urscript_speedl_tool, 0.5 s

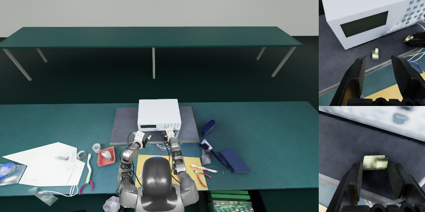R 75 1015 569, -27 69 67, 93 0 37, 34. L -93 905 499, 34 51 79, 92 -1 -39, 37. Camera 1111, 1 75 66, 100 -1 0

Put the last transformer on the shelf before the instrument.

speedl(in_tool([0.000, -0.001, 0.000, -0.01, -0.01, -0.01]), a=5) # right
rq_move(89) # right
speedl(in_tool([0.000, 0.000, 0.000, 0.00, 0.00, 0.00]), a=5) # left
rq_move(136) # left
